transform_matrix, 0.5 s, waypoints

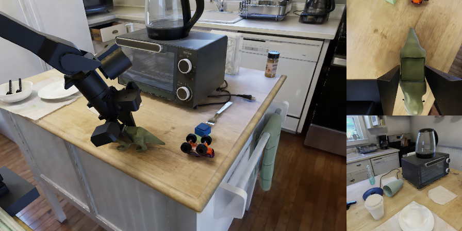R 287 -188 43, 29 -33 -90, -90 -40 -14, 35. Camera -68 -550 405, 71 46 -53, 52 -85 -4
matrix: 0.317 -0.904 0.286 0.287 -0.852 -0.404 -0.332 -0.188 0.416 -0.139 -0.899 0.043; gripper: 0.035

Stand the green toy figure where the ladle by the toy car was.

matrix: 0.316 -0.904 0.288 0.287 -0.852 -0.404 -0.333 -0.188 0.417 -0.140 -0.898 0.037; gripper: 0.061
